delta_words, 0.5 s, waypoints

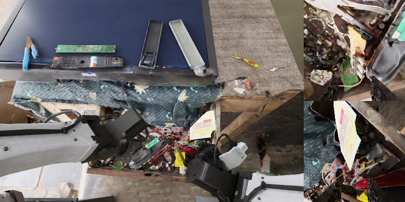R 167 605 122, -2 72 69, 54 59 -60, 30. L -96 595 124, 7 99 15, 89 1 -46, 37. Camera 550, -1 90 44, 100 1 0

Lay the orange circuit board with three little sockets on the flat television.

R right 6 up 1 away 1 tipaway 1 tipright 2 close 1 L right 4 up 1 away 1 tipright 1 close 1
